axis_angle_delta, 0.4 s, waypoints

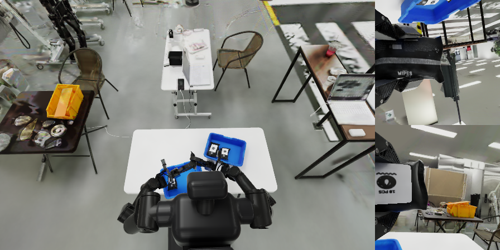R 409 42 260, 35 94 4, 10 0 -100, 65. L 373 26 258, 41 -91 9, -19 1 98, 61. Camera -133 47 1540, 55 1 -84, -3 -100 -2

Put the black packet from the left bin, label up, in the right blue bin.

right position: -0.1 0.1 0.1; rotation: 0.18 0.50 0.85 0.3; gripper: 1.8
left position: -0.1 0.0 -0.1; rotation: 1.00 0.04 0.05 0.4; gripper: 8.8
